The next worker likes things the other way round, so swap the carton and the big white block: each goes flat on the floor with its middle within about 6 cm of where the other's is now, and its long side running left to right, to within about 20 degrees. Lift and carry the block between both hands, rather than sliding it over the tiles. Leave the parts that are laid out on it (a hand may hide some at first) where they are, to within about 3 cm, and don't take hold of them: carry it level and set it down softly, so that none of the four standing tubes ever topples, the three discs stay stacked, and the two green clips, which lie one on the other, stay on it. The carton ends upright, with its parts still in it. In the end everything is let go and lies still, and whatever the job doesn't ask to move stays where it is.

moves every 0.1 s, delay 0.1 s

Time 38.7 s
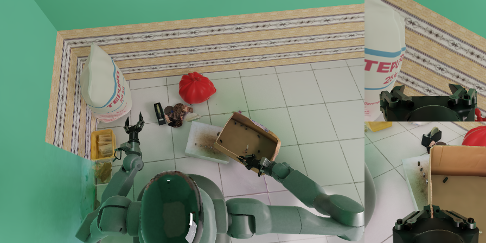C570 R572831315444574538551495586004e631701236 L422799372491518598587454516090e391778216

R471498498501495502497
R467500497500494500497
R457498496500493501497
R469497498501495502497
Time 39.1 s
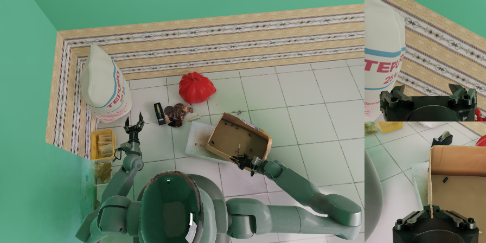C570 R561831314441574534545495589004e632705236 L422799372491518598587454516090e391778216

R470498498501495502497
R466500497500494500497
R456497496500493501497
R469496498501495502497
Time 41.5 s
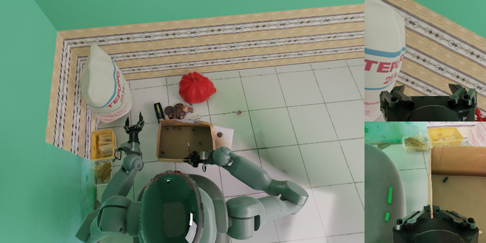C570 R490830309432573504501495600004e615758253 L422799372491518598587454516090e391778216

R471498496500496501497
R467500496500496500497
R458498494500495501497
R470498495500496501497
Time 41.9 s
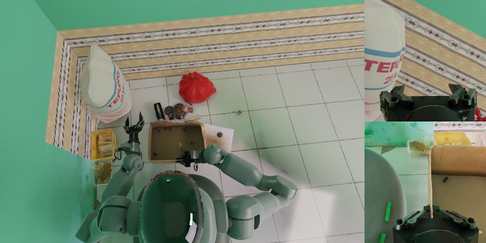C570 R479831308432573500495495600004e607765260 L422799372491518598587454516090e391778216

R471498496
R467499496
R458497494
R470497495
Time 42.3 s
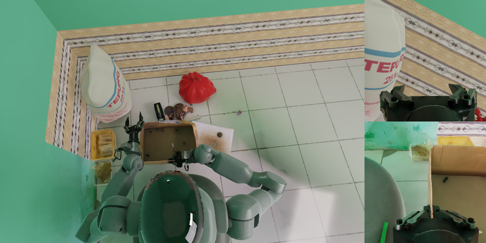C570 R467831307432573498493495600004e599771265 L422799372491518598587454516090e391778216

R471498496
R466500497
R458498495
R470497495
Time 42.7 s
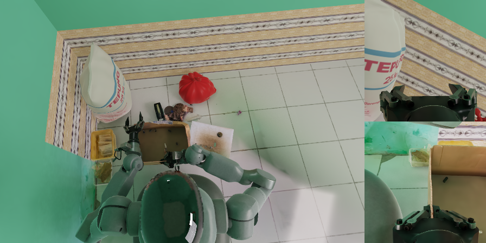C570 R455831306432573498493495600004e590776270 L422799372491518598587454516090e391778216

R474506496
R473517496
R467521493
R477511494
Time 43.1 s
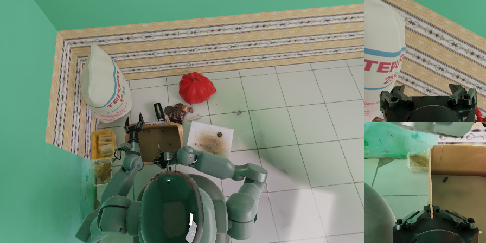C570 R444835306432573499493495600004e583777276 L422799372491518598587454516090e391778216

R487517497
R492529498
R493539497
R495524497
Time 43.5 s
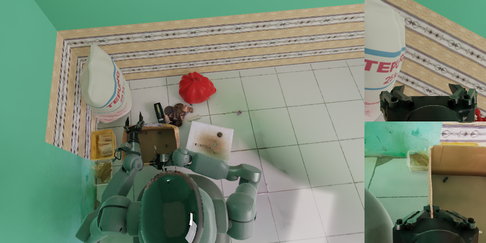C570 R439843305431573498492495600004e577780276 L422799372491518598587454516090e391778216

R496524498
R496529499
R499539498
R499526498
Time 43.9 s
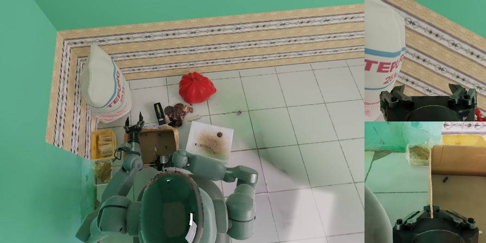C570 R439855305431573498492495600004e574782274 L422799372491518598587454516090e391778216

R498522499
R496522499
R498525498
R498520497
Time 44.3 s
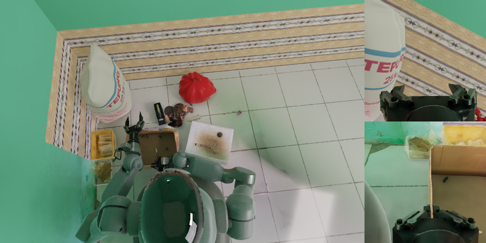C570 R439865306432573498492495600004e572784273 L422799372491518598587454516090e391778216

R497515498
R497510498
R497508498
R497507498
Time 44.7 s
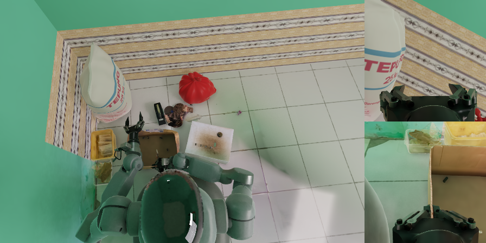C570 R439871305432573498492495600004e570785272 L422799372491518598587454516090e391778216

R497507499
R497507498
R497507498
R496506498
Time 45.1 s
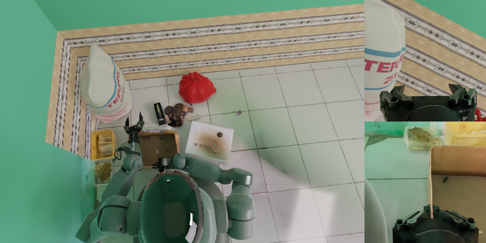C570 R439874306432573499493495600004e569785272 L422799372491518598587454516090e391778216

R497504497
R498502497
R498501496
R498501496
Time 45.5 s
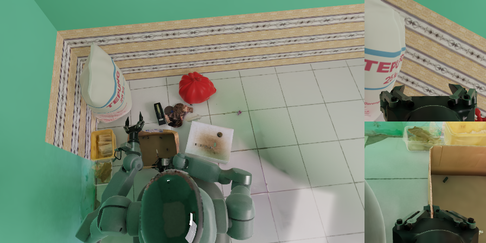C570 R438874306431573499493495600004e568786272 L422799372491518598587454516090e391778216

R498501497
R499501497
R499501497
R499501497
R500501498
R500501498
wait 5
R501500499500500500540
R501499499500500500540
R506491501500500500539
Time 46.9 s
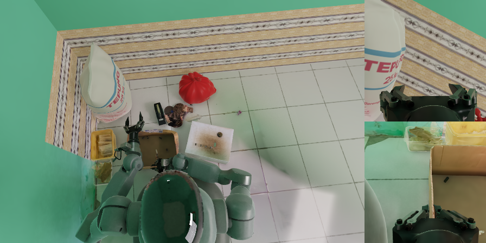C570 R438875304431573498492495600019e568786271 L422799372491518598587454516090e391778216

R510482505501500501520
R522468508501501501507
R531458509
R535451511
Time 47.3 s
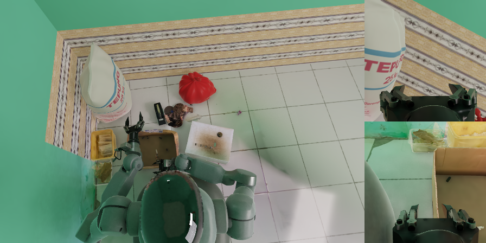C570 R444868303432573497492496600047e575783270 L422799372491518598587454516090e391778216

R536450510
R536450510
R536451509
R527462508
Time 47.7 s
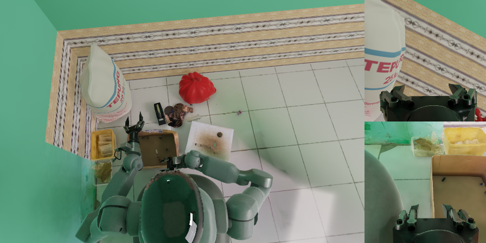C570 R458850303431573497492497600047e590776269 L422799372491518598587454516090e391778216

R519473508
R509485506
R504492507
R501495506
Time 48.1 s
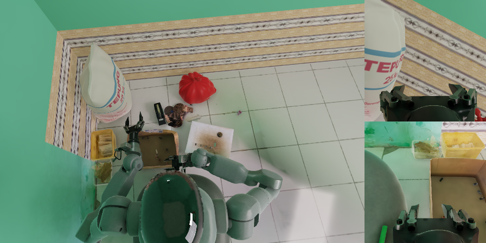C570 R464842304431573498492496600047e598771268 L422799372491518598587454516090e391778216

R500496505
R500496505
R500496506
R500497505
R500498503
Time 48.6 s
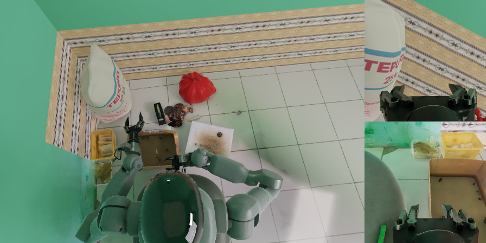C570 R464842305431573498492495600047e598771268 L422799372491518598587454516090e391778216

hold
hold
hold
hold
